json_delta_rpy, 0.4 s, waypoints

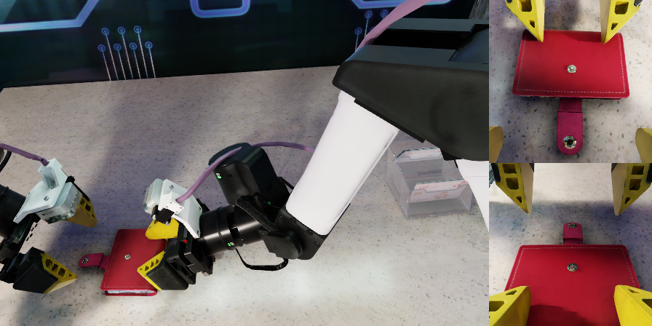R 232 122 28, 5 92 -38, 100 -5 0, 60. L 241 221 40, -5 -70 -72, -100 5 1, 95. Camera -125 -4 495, 75 -3 -66, -7 -100 -4

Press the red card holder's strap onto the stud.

{"right": {"position": {"x": -3.1, "y": -3.8, "z": -8.8}, "rotation": {"roll": -1.9, "pitch": 1.5, "yaw": 0.0}}, "left": {"position": {"x": 0.4, "y": 1.9, "z": -18.0}, "rotation": {"roll": -0.2, "pitch": 0.0, "yaw": -1.2}, "grip": 0.38}}
